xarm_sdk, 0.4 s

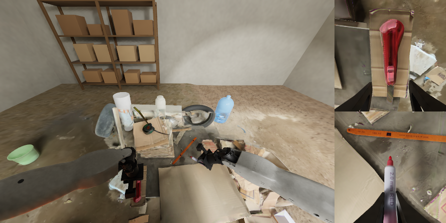R 527 -143 65, 34 49 -80, 80 -59 -2, 15. L 401 231 97, -1 0 -100, -17 99 0, 48. Base. Camera 153 61 727, 81 1 -58, 1 -100 0
right.set_servo_cartesian([526.8, -143.0, 65.1, -178.5, -37.0, 52.6])
right.set_gripper_position(139)
left.set_servo_cartesian([401.4, 230.9, 97.0, 179.9, -0.4, -170.2])
left.set_gripper_position(450)
base.move(0.0, 0.0, 0.0)

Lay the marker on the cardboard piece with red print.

right.set_servo_cartesian([564.2, -177.4, 67.6, -178.9, -37.5, 54.8])
right.set_gripper_position(0)
left.set_servo_cartesian([401.4, 230.8, 96.8, 179.9, -0.4, -170.2])
left.set_gripper_position(468)
